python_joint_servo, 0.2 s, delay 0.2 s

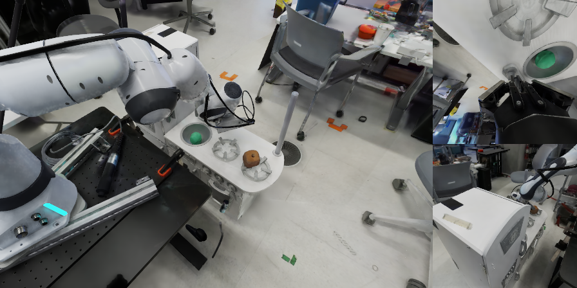R joints -21 87 25 -68 4 160 -87, 717 33 70, 23 39 -89, -88 47 -2, 12. Camera 101 -501 900, 47 41 -78, 67 -74 0
arm.servo_j([-0.370, 1.525, 0.437, -1.189, 0.065, 2.793, -1.516])
arm.gripper.move(0.012)

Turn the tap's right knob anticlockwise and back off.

arm.servo_j([-0.350, 1.590, 0.439, -1.074, 0.059, 2.757, -1.685])
arm.gripper.move(0.013)
